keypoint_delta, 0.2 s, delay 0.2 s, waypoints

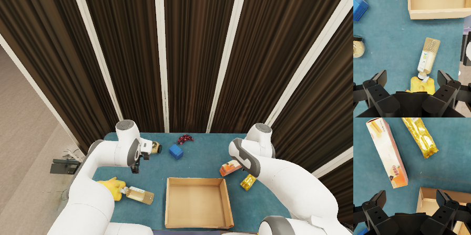R 379 874 447, -2 100 1, 13 1 -99, 85. L -202 804 401, 0 100 -1, -4 -1 -100, 85. Camera 1120, 0 73 68, 100 0 0

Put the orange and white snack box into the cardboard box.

R544549560493503494515499498
